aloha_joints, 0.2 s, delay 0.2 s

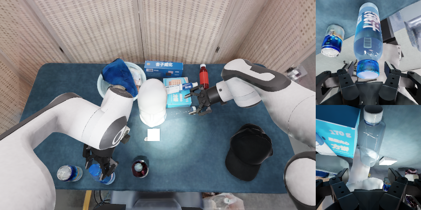R joints -30 35 24 -109 40 115 -9, 572 -161 119, -14 78 -61, -95 -28 -14, 73. L joints 10 -8 -28 -143 6 92 -31, 256 203 210, -61 34 -71, -52 -85 4, 59. Camera 237 -16 865, 40 1 -92, 4 -100 1
[0.175, -0.134, -0.486, -2.494, 0.098, 1.610, -0.547, 0.69, -0.517, 0.614, 0.422, -1.895, 0.698, 2.016, -0.158, 0.86]

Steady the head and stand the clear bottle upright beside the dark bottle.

[0.175, -0.132, -0.488, -2.488, 0.099, 1.614, -0.553, 0.88, -0.517, 0.614, 0.422, -1.895, 0.698, 2.014, -0.158, 0.86]
